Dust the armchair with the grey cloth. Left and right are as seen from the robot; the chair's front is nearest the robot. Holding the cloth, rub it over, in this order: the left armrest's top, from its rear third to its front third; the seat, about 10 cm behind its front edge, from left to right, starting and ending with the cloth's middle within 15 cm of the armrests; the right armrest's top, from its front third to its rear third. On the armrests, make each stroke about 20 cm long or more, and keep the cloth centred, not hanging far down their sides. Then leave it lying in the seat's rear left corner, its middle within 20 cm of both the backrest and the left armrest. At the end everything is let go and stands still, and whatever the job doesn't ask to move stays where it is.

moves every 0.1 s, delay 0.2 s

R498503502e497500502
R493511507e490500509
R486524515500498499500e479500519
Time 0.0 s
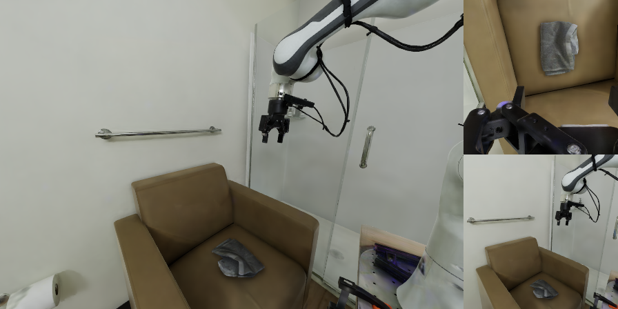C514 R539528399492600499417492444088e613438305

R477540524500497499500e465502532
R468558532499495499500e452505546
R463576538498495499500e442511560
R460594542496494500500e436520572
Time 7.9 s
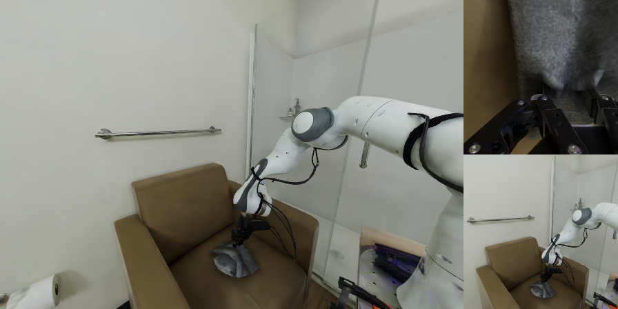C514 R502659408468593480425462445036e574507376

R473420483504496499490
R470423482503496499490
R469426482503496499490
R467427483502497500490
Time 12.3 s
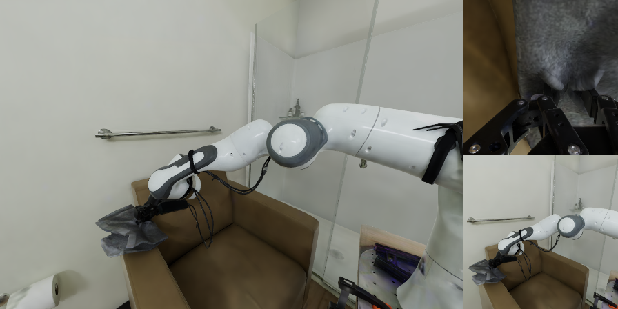C514 R401611386442581491459462417036e539519345

R543514468493505481490
R551516462492506480490
R557516460491506479490
R557515461492506480490
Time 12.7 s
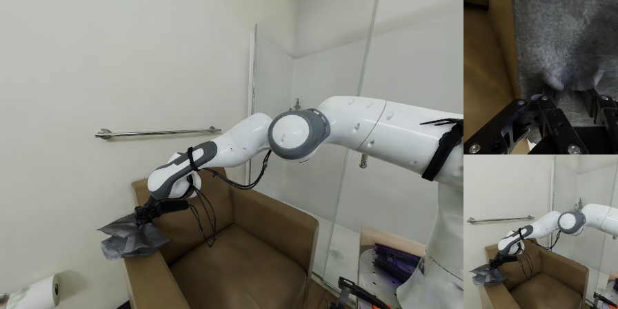C514 R406612381449585489452461422036e539513345

R559512460492506481490
R561511458492506482490
R563510457492506482490
R564509456493505483490
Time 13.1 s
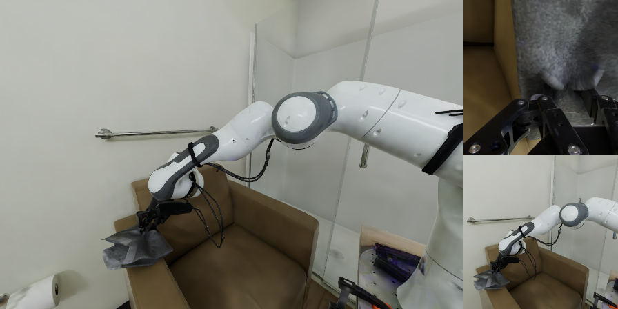C514 R415614373457589485443460428036e540504344

R565508455493505484490
R565507456494505485490
R564506456496505487490
R563505456497504489490
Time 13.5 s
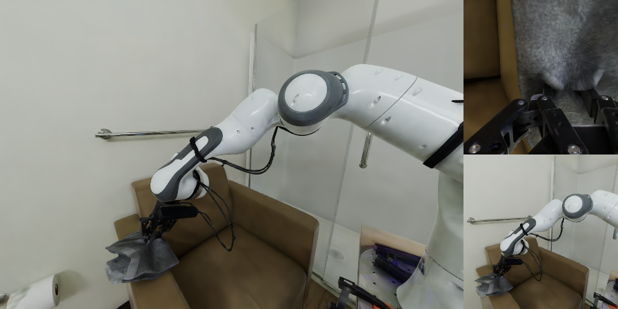C514 R426615362465592480436461434036e542494343

R561504456498504491490
R560503455499503492490
R560502454499503493490
R559502454499503493490
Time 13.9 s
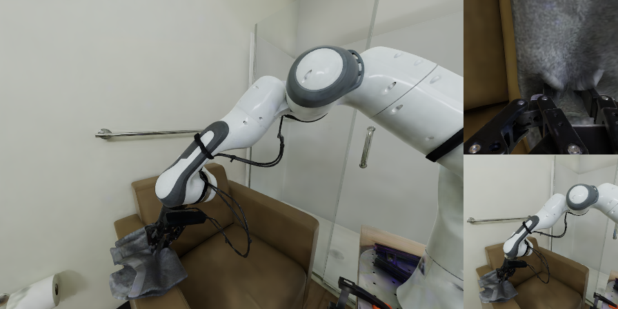C514 R437616353469593478432463437036e545485341

R559502453498503493490
R559502454498503493490
R557501456498503494490
R548501465498502494490
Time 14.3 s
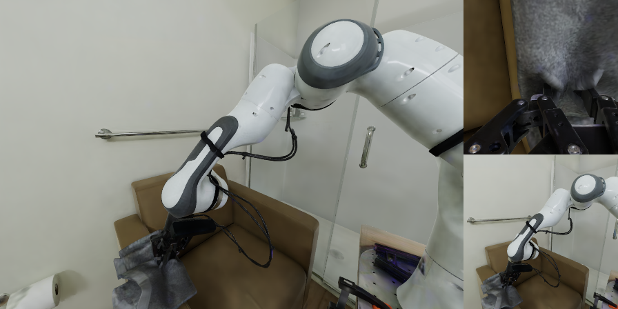C514 R447616342471593478430463439036e548478338

R545501469498502494490
R540501474498502495490
R537501476499502495490
R534501478499502496490
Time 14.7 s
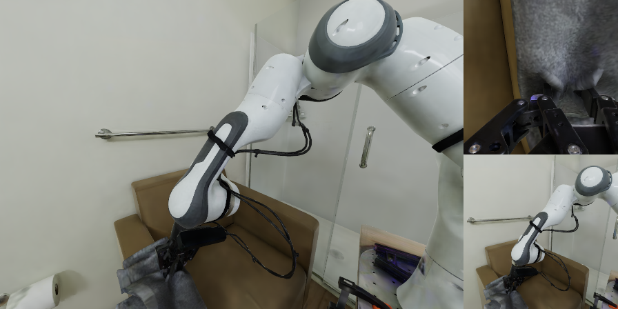C514 R455616335472593477429464440036e550473336

R531501480499502496490
R529501482498502496490
R527501484498502496490
R526501485498502496490
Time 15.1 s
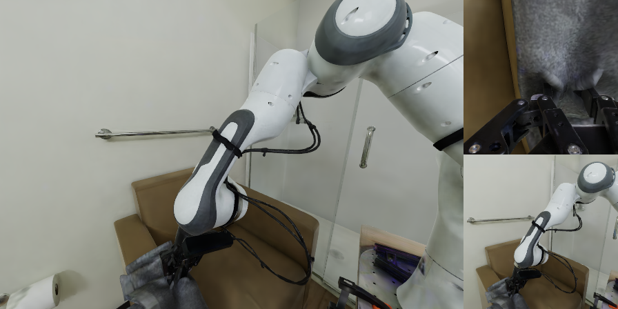C514 R459616331472593478428464441036e551471335

R525501485499501496490
R524500485499501496490
R522500487499501496490
R520500489499501496490
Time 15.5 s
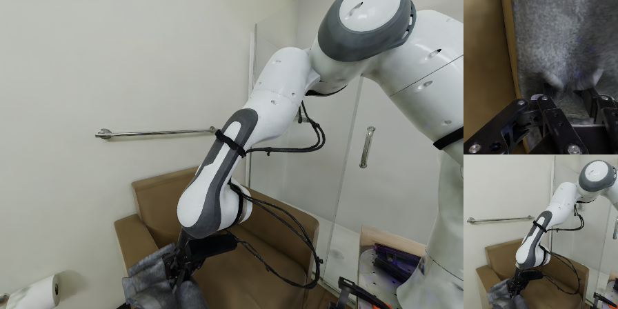C514 R462616329473593477427464441036e552470335

R517500491499501497490
R516500492499501497490
R516500492499501497490
R515500492499501497490
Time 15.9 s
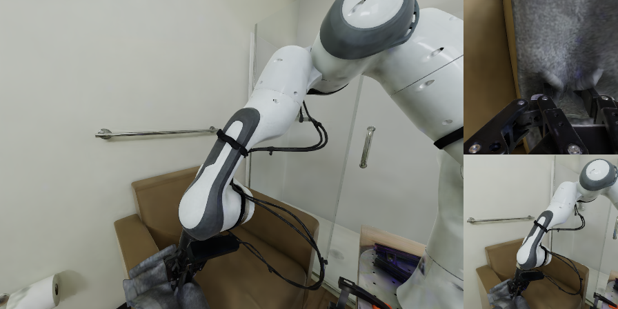C514 R463616328473594477427465441036e553470335

R514500493499501497490
R511500495
R508501497
R505501498
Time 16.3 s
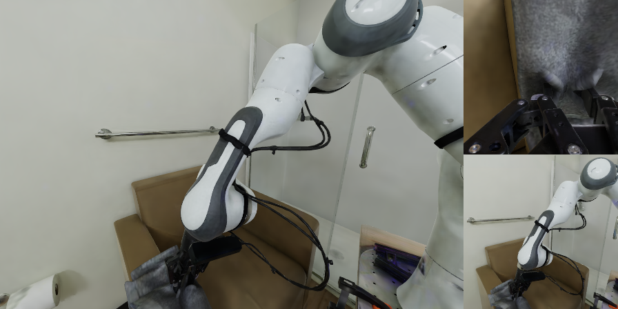C514 R465616326475594476426465442036e553469334

R503501499
hold
hold
hold
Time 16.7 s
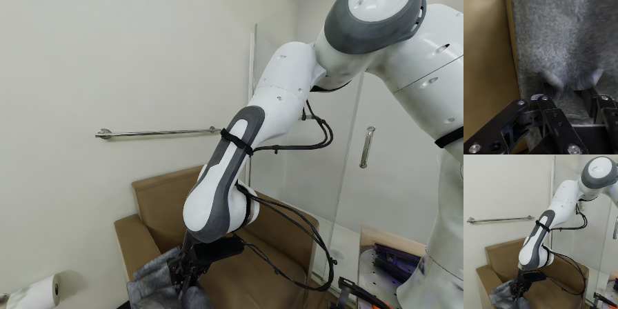C514 R467616326475594476426466443036e554468334

hold
R502476502
R503452502
R516438513
R525430525
R532444534502501502490
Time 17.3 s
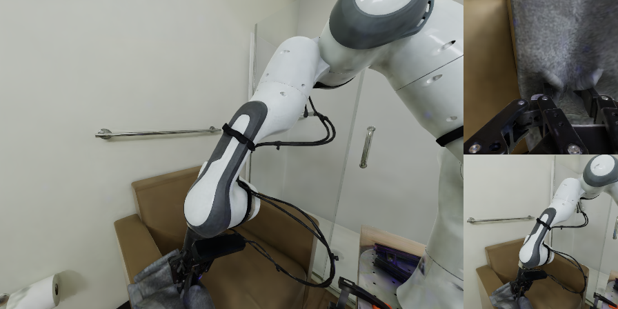C514 R469611325478594475425467442036e558464333

R536462538503500503490
R535477537503499503490
R522486527502499503490
R519490526502499504490
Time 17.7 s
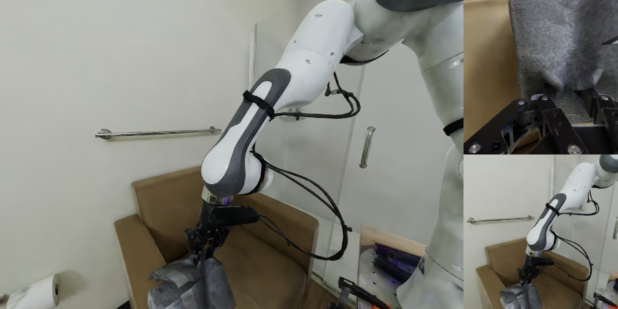C514 R481599335478594475424468444036e569454331

R517490528502499504490
R520491532502499505490
R513489528502499505490
R511498526502498505490
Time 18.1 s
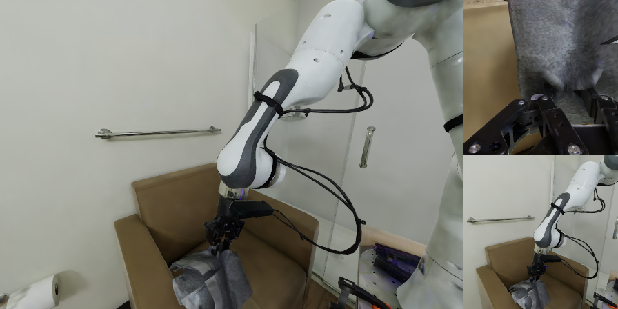C514 R492601342479594475424468444036e574452332

R510507524503498504490
R511516524503498504490
R503513521503499504490
R496523518503500505490
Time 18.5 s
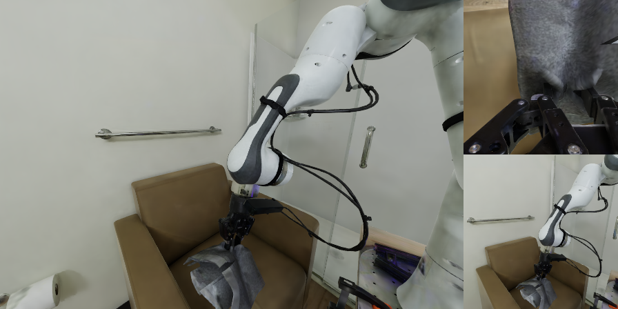C514 R501603347480594474424468443036e577452335

R489531514503500505490
R487540511503500506490
R485534511503500505490
R483537511503500505490
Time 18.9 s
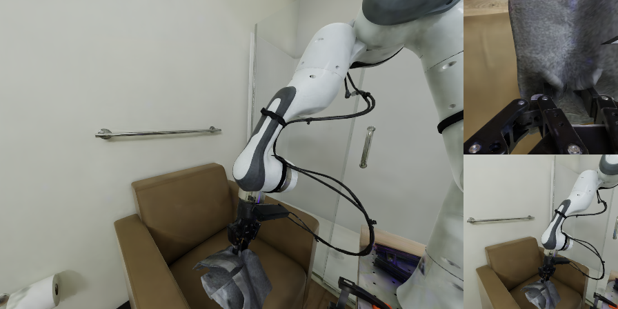C514 R505612348480594474424468443036e575455340

R480539511503500506490
R478544512504500506490
R477537513503501506490
R477540513503501505490
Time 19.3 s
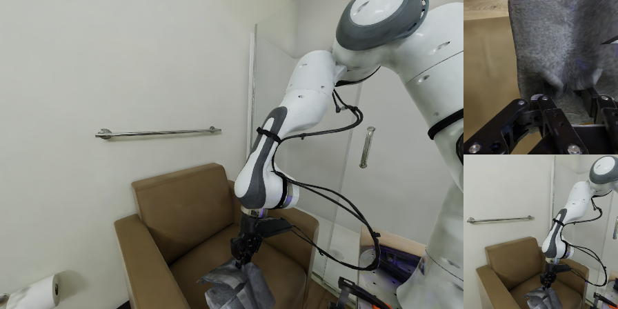C514 R507623346480594474425468442036e571463348

R478543513503501505490
R479547514504501505490
R481541515504500505490
R482544515504500504490
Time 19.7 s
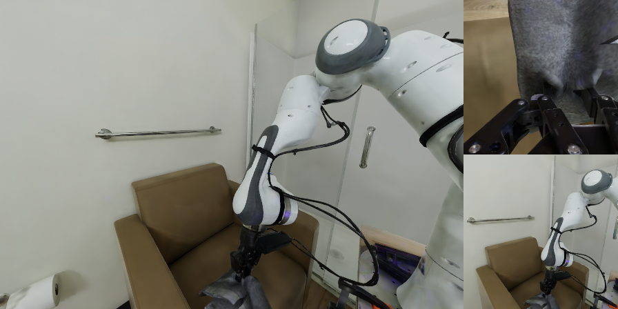C514 R507634343479594473425467443035e567474356

R483547516504500504490
R483552516505500504490
R484544516505500504490
R485547515505500504490
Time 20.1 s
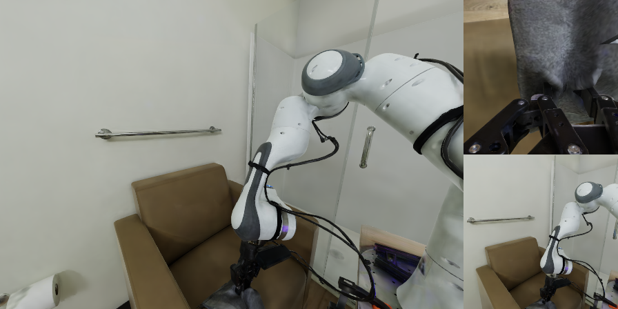C514 R507645342479594472424466444035e564485362

R485550514505500504490
R486554514505499504490
R486546516505499503490
R487546517506500503490
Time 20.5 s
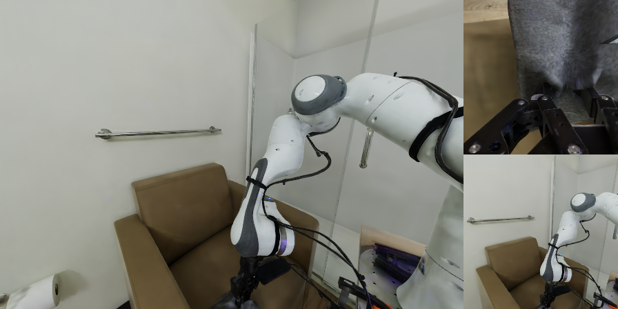C514 R507656340478593472425465444035e562497366

R486545519506500503490
R488534522507499503490
R492525524507499503490
R500516532507499502490
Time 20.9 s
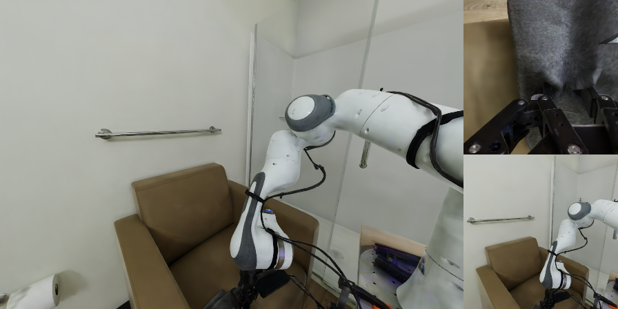C514 R507666340477593471425464445035e561506368

R507510539507499502490
R518509550507500502490
R527509557506500502490
R535508560506500501490
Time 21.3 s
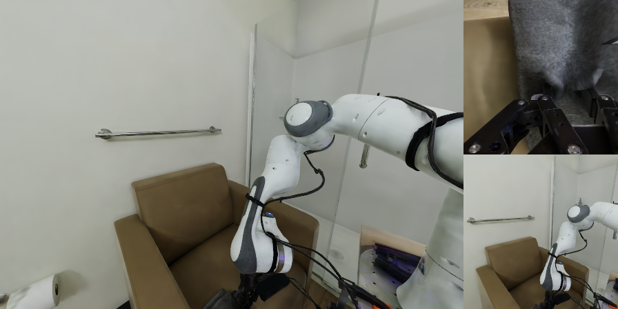C514 R508668342477593472426464444036e563509370

R540508559505500501490
R543507556504500500490
R543506553504500499490
R544505553504500499490
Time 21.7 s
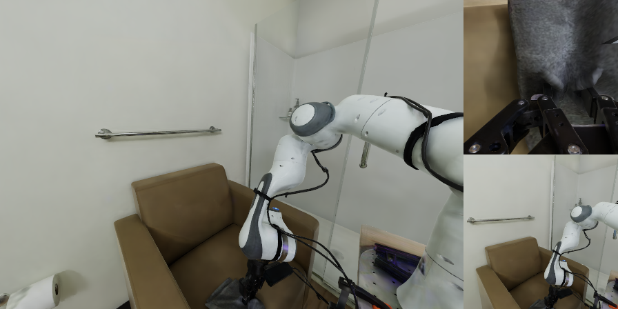C514 R516668354474593473426463444035e571509375

R545505553504499499490
R545505553504499499490
R547505553506499497490
R547504554508499495490
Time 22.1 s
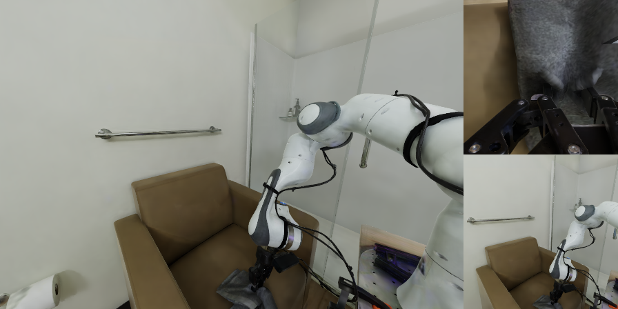C514 R526668364474593473426463444035e580507379

R545504551509499494490
R544501551511499491490
R543499551514499488490
R539498548514498487490
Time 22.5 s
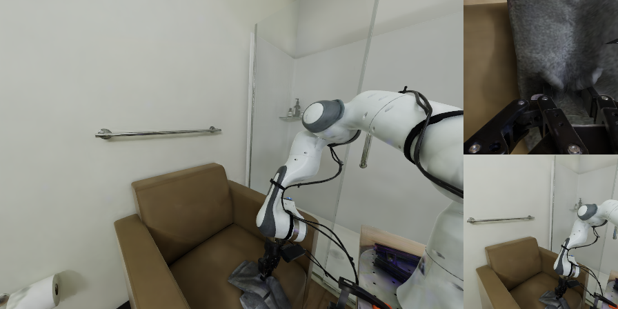C514 R537669374477594477424468443035e584505380

R538495549516498486490
R536493550517499486490
R535491551518500486490
R525492543515501490490
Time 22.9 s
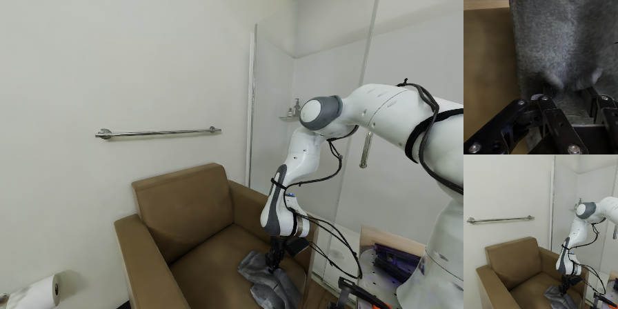C514 R548669382488598484423481439035e579501377

R519490538513500492490
R516490535512500493490
R515490534512500493490
R513490532511500494490
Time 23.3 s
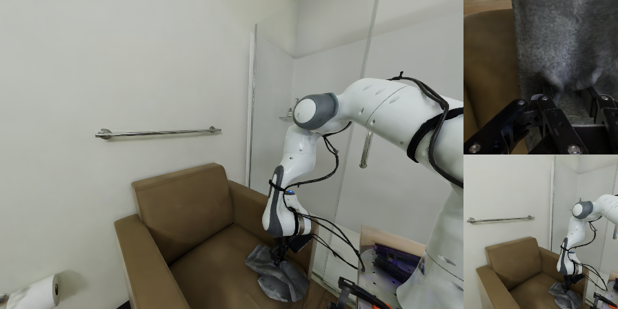C514 R556667390498600493422494438035e572499373

R508491529510499495490
R505491526510499496490
R504491526510499497490
R504491525509499497490
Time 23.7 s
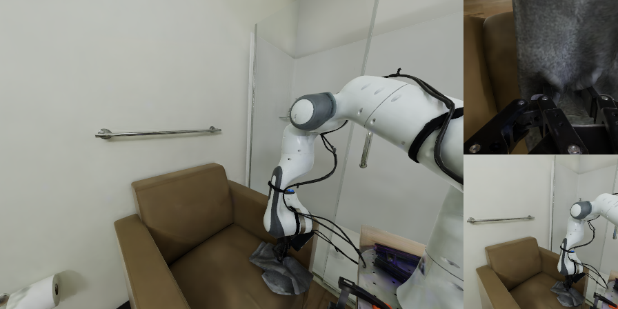C514 R560667393503600497421500438035e568498371

R504491525509499497490
R503491525509499497490
R500491523508499498490
R497492521507499499490
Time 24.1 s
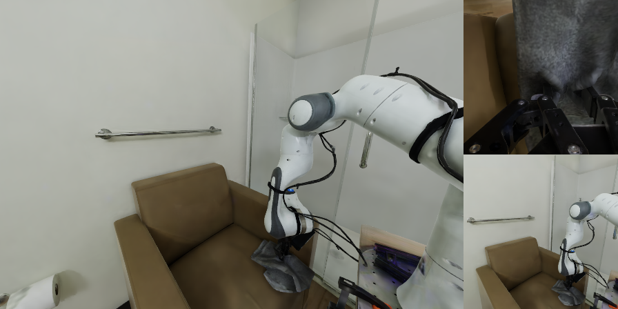C514 R563666395506600500421504438035e566498370

R496492519507499500490
R496492519507499500490
R496492519507499500490
R496493519506499500490
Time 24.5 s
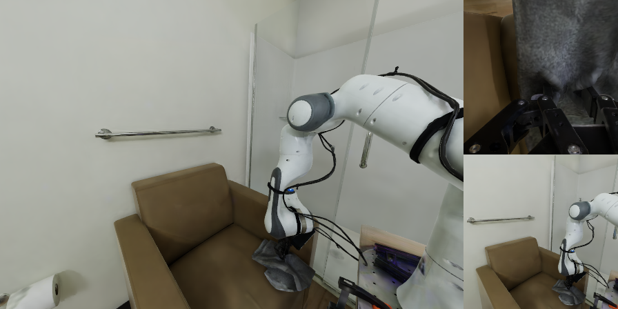C514 R563666396506600501421505438035e565498369

R496494516505499500490
R496496511503499500490
R496498507
R497500503
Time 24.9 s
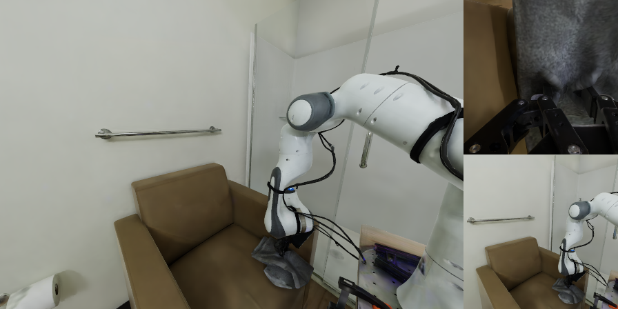C514 R563664400506600505422508438035e565497369

R499502502
R499502501
R500503501
R500503501
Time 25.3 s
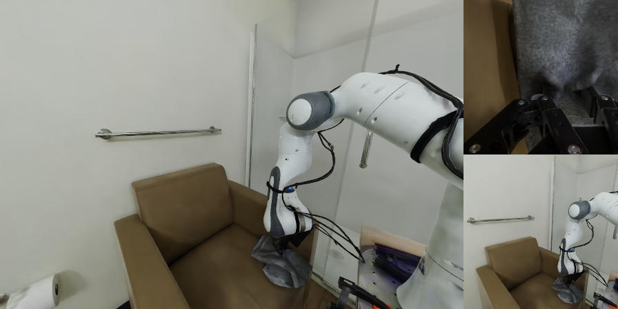C514 R562663400506600506422509438035e564497368

R500503501
R500503501
R500503500
R501503500
R501503499
R501503499
R501502499
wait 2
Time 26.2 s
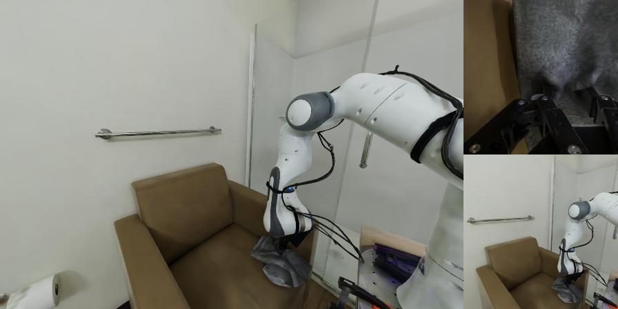C514 R562664401506600506422509438035e564497368

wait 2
R498477499
R496454500
R495431499499500501490
R495414497
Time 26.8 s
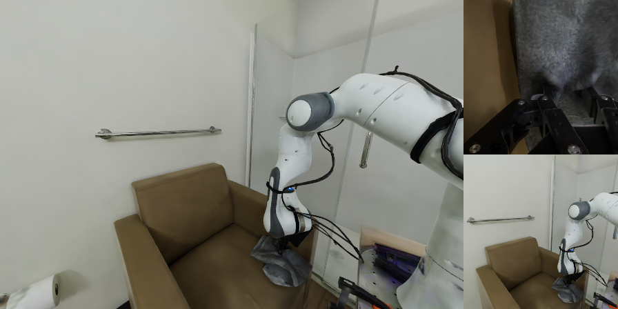C514 R562663402506600507422509438035e565494367

R498427493
R498424488497500500490
R499423484497500500490
R500418485497500500490
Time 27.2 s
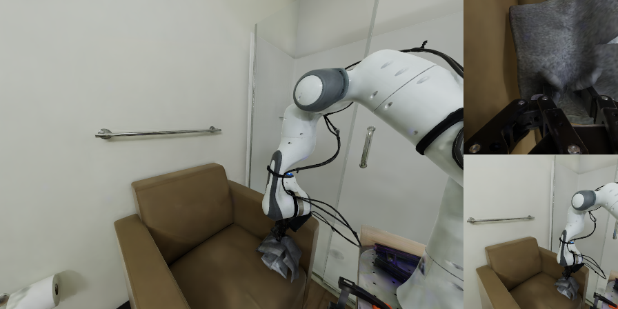C514 R559645405504600507422508438035e567479360

R498411485497501501490
R497431484498501501490
R498431485498501502490
R501430487497501501490
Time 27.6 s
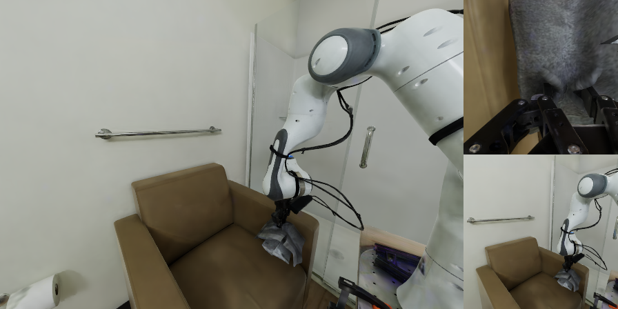C514 R559624406504600505422507437035e570464348

R511430501495502503490
R517430514493502506490
R524446522492502508490
R528463529492501508490
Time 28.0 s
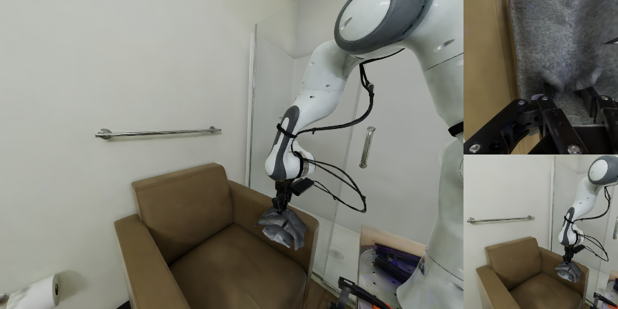C514 R560607408502600502422503438035e577454339

R529477533492500508490
R518488524494500506490
R514494525494500506490
R512499528493499506490
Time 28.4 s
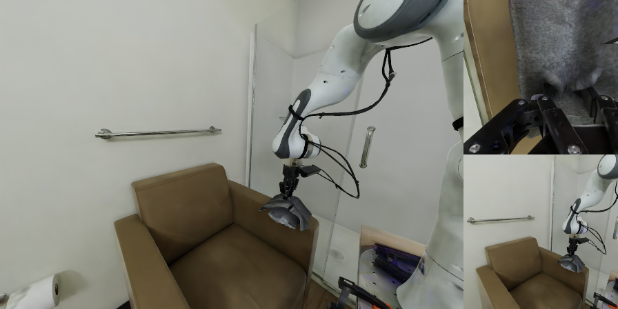C514 R570597418494600495421493439035e586450339

R514501534492499507490
R511502529494500505490
R513506532494500506490
R512510532493500507490
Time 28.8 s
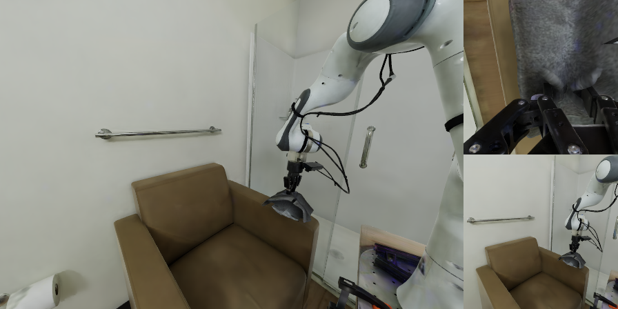C514 R576596426488599490422484439035e589453345

R514513537491500508490
R510511529493500506490
R506522527495500504490
R501532522496500503490
